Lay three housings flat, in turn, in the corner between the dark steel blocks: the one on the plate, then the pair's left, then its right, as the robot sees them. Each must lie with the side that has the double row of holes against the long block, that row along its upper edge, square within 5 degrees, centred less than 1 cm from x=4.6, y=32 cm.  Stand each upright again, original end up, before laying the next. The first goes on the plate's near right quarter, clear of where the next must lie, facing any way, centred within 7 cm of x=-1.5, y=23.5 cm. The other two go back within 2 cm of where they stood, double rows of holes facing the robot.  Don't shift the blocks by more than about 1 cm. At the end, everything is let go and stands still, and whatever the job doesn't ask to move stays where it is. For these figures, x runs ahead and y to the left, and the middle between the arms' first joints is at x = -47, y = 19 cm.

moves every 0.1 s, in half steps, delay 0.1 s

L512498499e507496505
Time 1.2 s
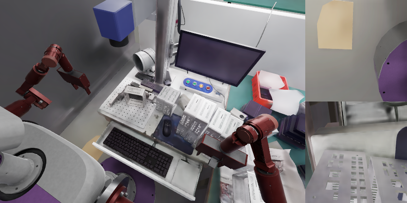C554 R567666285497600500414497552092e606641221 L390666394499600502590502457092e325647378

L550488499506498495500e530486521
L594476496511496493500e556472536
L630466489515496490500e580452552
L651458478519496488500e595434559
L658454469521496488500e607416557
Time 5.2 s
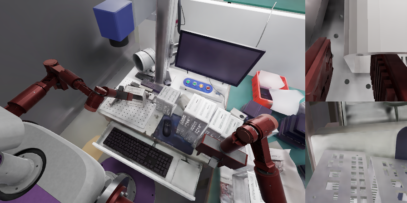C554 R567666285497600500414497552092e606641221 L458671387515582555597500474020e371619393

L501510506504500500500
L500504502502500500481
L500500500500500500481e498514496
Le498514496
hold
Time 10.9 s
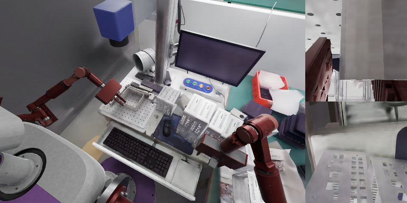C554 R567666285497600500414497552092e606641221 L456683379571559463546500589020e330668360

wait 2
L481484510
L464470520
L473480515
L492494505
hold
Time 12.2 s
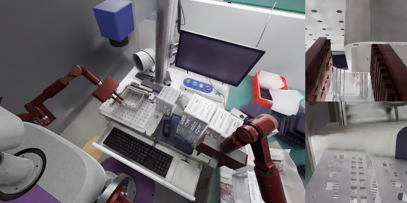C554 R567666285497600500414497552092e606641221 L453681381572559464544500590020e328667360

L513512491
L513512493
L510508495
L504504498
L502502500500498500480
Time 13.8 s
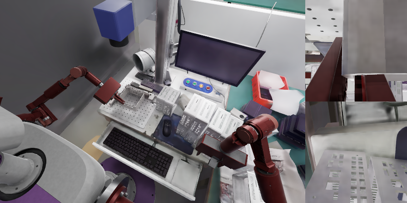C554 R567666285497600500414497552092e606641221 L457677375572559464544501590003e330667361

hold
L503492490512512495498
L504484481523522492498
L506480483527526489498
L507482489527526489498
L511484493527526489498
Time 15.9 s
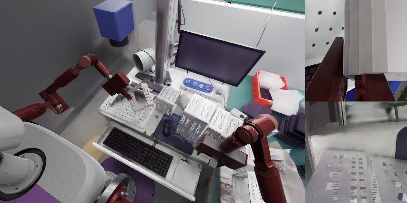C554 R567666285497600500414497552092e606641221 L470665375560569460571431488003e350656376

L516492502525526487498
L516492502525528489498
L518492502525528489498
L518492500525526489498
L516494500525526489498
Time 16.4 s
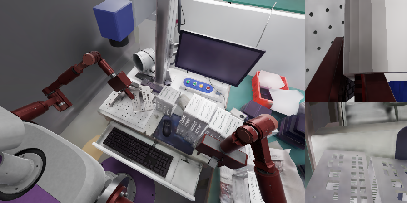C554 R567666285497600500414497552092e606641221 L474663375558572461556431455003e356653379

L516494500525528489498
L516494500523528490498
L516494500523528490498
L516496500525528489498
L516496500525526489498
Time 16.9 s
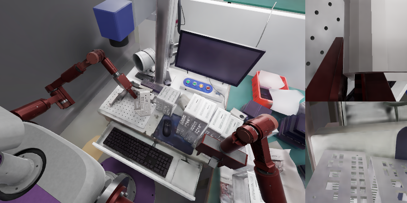C554 R567666285497600500414497552092e606641221 L478662375555575463533440428003e361649381

L516496500523526490498
L516496498523528490498
L516498500525528489498
L516498500525528489498
L514500499523528490498
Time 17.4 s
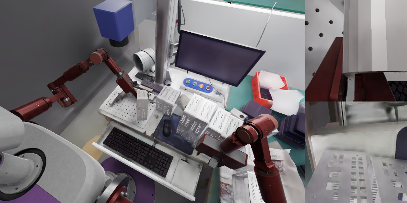C554 R567666285497600500414497552092e606641221 L482661375553577466506457410003e365646382

L514502499523528490498
L514504501523528490498
L514504501525526489498
L514506501525526489498
L514508499523528492498
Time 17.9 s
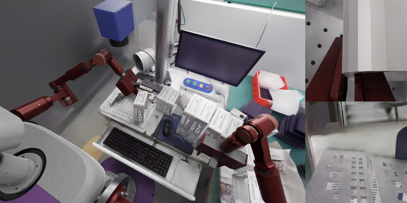C554 R567666285497600500414497552092e606641221 L486662375553579470477479405003e367645383

L512514499523528492498
L512518501523526492498
L508522499517520492498
L506526499514516495498
L504528500508508497498
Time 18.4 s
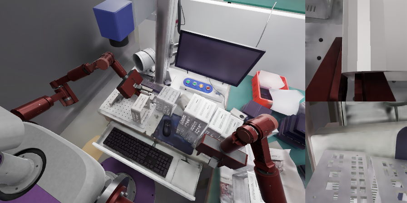C554 R567666285497600500414497552092e606641221 L489667374552581473455499411003e368645383

L502526500
L500526500
L500526500
L500516500500502500514
L498504500500502500514
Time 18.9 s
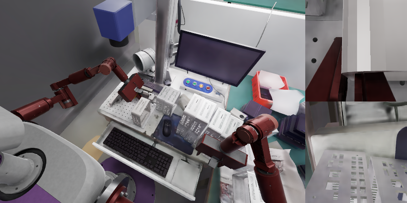C554 R567666285497600500414497552092e606641221 L490672374552581473454500411010e367647381

L498500500500500500507
hold
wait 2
L489482507
L477464512
L464446520497500494534
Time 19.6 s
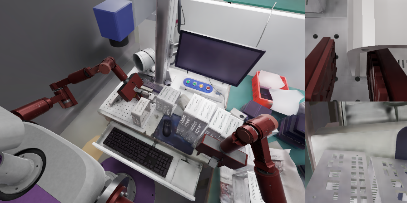C554 R567666285497600500414497552092e606641221 L487670375552581473454500411016e365647382

L454430525495500488534
L451432527490498483514
L452438525488500479500
L471468515493500487500e458502500
L492492505e482496502
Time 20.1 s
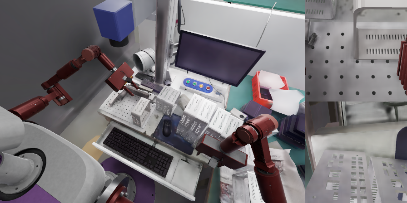C554 R567666285497600500414497552092e606641221 L476654382563571468455499411050e355646383

hold
hold
hold
L508502501e504496502
L529506507498502500500e521488508
L556510514494502501500e541476512
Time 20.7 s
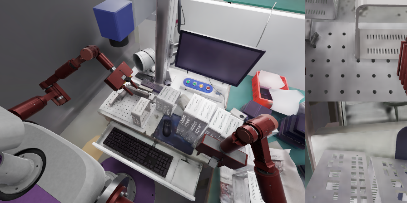C554 R567666285497600500414497552092e606641221 L478655382562571467454499411050e356644384

L579514522494502501500e558464516
L594516530496500500500e570454517
L601516540496498500500e578446514
L600516550498496500500e580440512
L592512557502492500500e577438506
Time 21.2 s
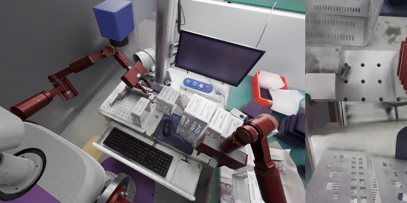C554 R567666285497600500414497552092e606641221 L502660391562569464455495411050e372633388

L581506562506490499500e571440503
L567500559508492499500e562446498
L549496549506492499500e548458497
L529496531504494500500e528474497
L511498513e512488499
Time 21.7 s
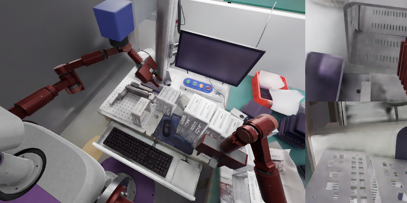C554 R567666285497600500414497552092e606641221 L517661405565571472461499408050e386622388

hold
hold
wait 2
L506506497500504500494
L513514493500508500494
L517516490500508500500
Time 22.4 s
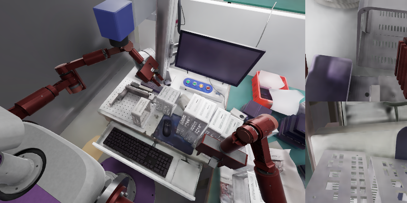C554 R567666285497600500414497552092e606641221 L518662405565571472460500408047e388621387

L517518492500508500500
L517518492500508500492
L517516490498508500492
L515516490498506500490
L517516490500504500492
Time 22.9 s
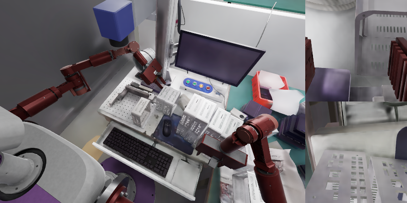C554 R567666285497600500414497552092e606641221 L523667403562571466453500412036e397620383

L517518490500504500489
L517518490500504500491
L515518490500502500490
L515518488500500500492
L513516491
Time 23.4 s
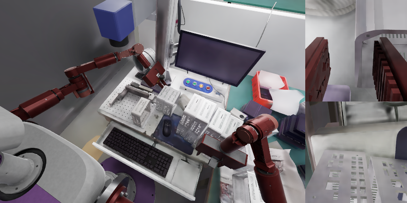C554 R567666285497600500414497552092e606641221 L527671401562570465451500413021e403620380

L513514493
L508508495500500500480
L502502498500500500480
hold
hold
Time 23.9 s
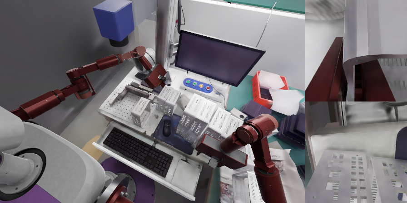C554 R567666285497600500414497552092e606641221 L529673399562570465450500413003e405621378

hold
L500490500
L498478500
L496452502
L496432502
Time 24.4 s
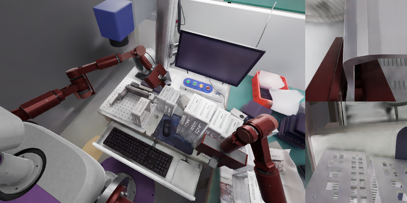C554 R567666285497600500414497552092e606641221 L528669399561571465450500413003e404620379

L498454502
L498486500e498484504
hold
hold
hold
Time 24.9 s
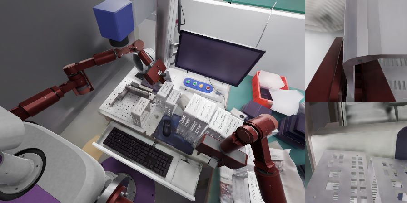C554 R567666285497600500414497552092e606641221 L528664399561571465450500413003e401617382

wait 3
L490498505498494500498
L481498508496488498498
L475500513498486498498
L473500511498486498498
L473498511496486496498
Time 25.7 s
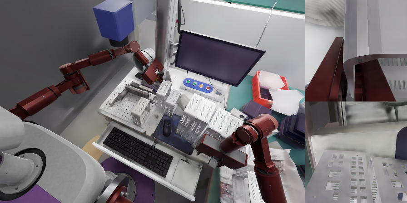C554 R567666285497600500414497552092e606641221 L524662401565569469459499409003e393619385

L473500513496486496498
L473500511496486496498
L475498509494486497498
L473500511494486497498
L473498511494486497498
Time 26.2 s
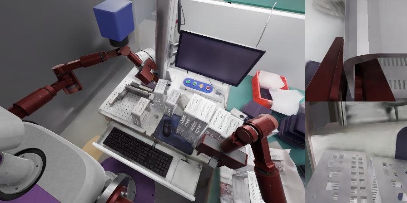C554 R567666285497600500414497552092e606641221 L517661403571566475471495404003e379624389

L473498509492484497498
L473500509492482497498
L475500509491484495498
L473500507489484495498
L472500505485482495498
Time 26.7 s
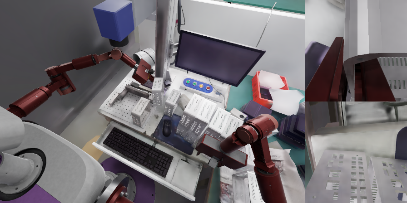C554 R567666285497600500414497552092e606641221 L511661405577561481486487402003e367628391

L473500507487482495498
L474500505485482493498
L474500503483480494498
L472502501481478494498
L472500501481478494498
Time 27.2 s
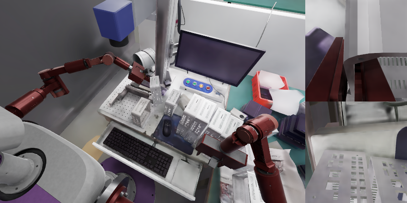C554 R567666285497600500414497552092e606641221 L504660406583554487503472404003e355633390

L472502499477478494498
L474502497475478493498
L474504497475478493498
L474504497473478493498
L473502495471476495498
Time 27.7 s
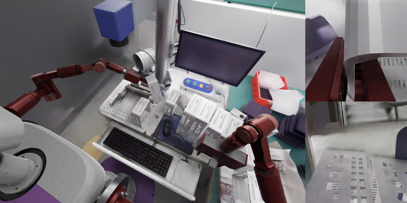C554 R567666285497600500414497552092e606641221 L497660405588547493520450416003e343638387

L473502495471476495498
L473502493473478493498
L473504493471478495498
L473506493472478497498
L475504493472478497498
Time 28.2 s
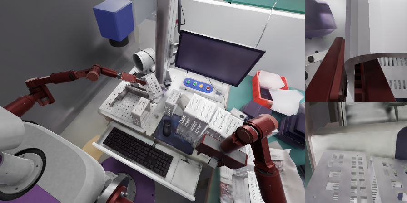C554 R567666285497600500414497552092e606641221 L491661403591542501534428439003e334643382

L475506491470478497498
L475506491470478497498
L475506493472478499498
L475506491472478501498
L475506491472480501498
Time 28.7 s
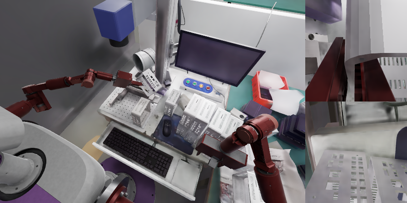C554 R567666285497600500414497552092e606641221 L484662402590542509543415470003e328650376

L475506491472480503498
L473504493470478503498
L475502493470478503498
L475504493470478505498
L475502493472480505498
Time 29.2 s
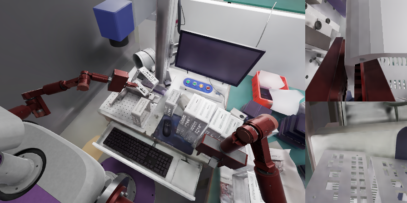C554 R567666285497600500414497552092e606641221 L477663400586549515549413504003e326656371

L473500493472480503498
L473500495470478503498
L475502493470480505498
L475502491470482505498
L477502488468484505498e511514491
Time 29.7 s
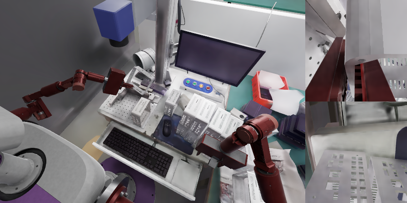C554 R567666285497600500414497552092e606641221 L469663398581556517548420537003e327659368

L476502486468484505498e513514491
L480504482468488503498
L482506482468490505498
L482506482468492505498
L484506480470494505498
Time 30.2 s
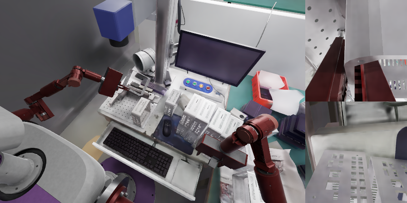C554 R567666285497600500414497552092e606641221 L464665394576564507545438564003e329661367

L486508479473494507498
L488510479473496507498
L488508477473498507498e514508499
L488508477473498507498e516508498
L490508477475498509498
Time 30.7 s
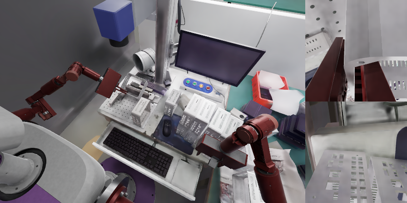C554 R567666285497600500414497552092e606641221 L460667388572569493545461580003e331661368

L488510477475498509498
L490508477475498509498
L490508477475498509498
L490508477477498508498
L489510475477500510498
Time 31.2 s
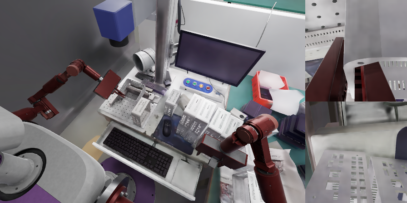C554 R567666285497600500414497552092e606641221 L457670382566572478545485588003e334661369

L489510475477500510498
L490508477477498510498
L493516489486500505498
L500524498
L500524502
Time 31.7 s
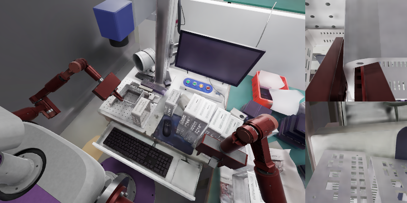C554 R567666285497600500414497552092e606641221 L455673378562571468546500589003e335661369

L498528502
L498528504
L500526504
L498524504
L499522506
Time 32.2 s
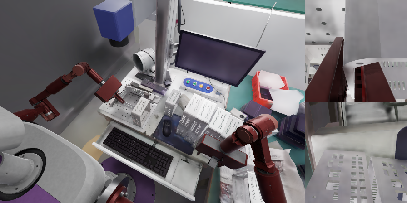C554 R567666285497600500414497552092e606641221 L455680379562572468546500589003e334663367

L498516504
L497512506
L497512508
L497512508
L499508506
